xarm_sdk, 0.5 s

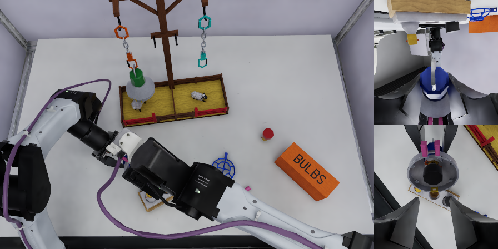R 223 60 209, 39 55 -74, 84 -54 4, 49. L 267 125 126, -41 -70 -58, 85 -53 5, 36. Camera 68 -35 899, 37 2 -93, 0 -100 -2
right.set_servo_cartesian([222.8, 59.7, 209.2, 177.2, -42.0, 58.9])
right.set_gripper_position(478)
left.set_servo_cartesian([266.6, 125.2, 126.0, 175.2, 54.2, 54.2])
left.set_gripper_position(353)

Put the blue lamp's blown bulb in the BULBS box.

right.set_servo_cartesian([232.3, 78.9, 201.3, 175.3, -44.6, 61.6])
left.set_servo_cartesian([266.5, 125.2, 126.3, 175.2, 54.2, 54.2])
left.set_gripper_position(0)
